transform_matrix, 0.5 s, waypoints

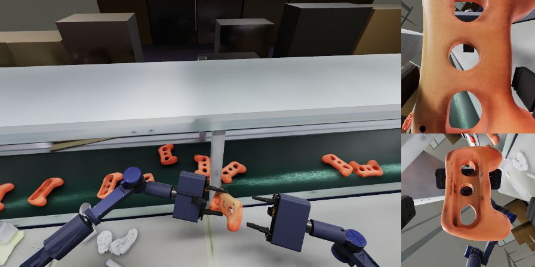R 346 -172 214, 29 96 1, -59 18 -79, 82. L 377 -71 217, -16 -98 -11, -59 18 -79, 69. Base. Camera 45 -3 794, 76 0 -65, 0 -100 0
right matrix: 0.756 -0.589 0.286 0.346 -0.222 0.180 0.958 -0.172 -0.616 -0.788 0.006 0.214; gripper: 0.082
left matrix: -0.793 -0.590 -0.155 0.377 0.059 0.178 -0.982 -0.071 0.607 -0.788 -0.106 0.217; gripper: 0.069
base: 0.000 0.000 0.000

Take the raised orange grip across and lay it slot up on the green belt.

right matrix: 0.753 -0.590 0.292 0.351 -0.233 0.177 0.956 -0.112 -0.616 -0.788 -0.004 0.225
left matrix: -0.793 -0.590 -0.154 0.377 0.058 0.178 -0.982 -0.071 0.607 -0.788 -0.107 0.217; gripper: 0.053
